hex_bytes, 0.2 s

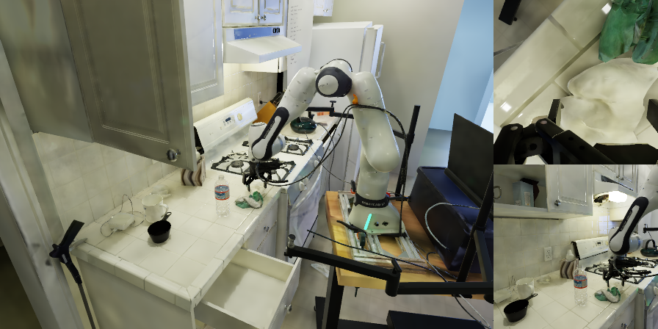R 52 763 1291, 0 100 0, -94 0 -34, 86. Camera 780, 0 43 90, 100 0 0

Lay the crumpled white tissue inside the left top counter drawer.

7FB7FD80E8008008007F6
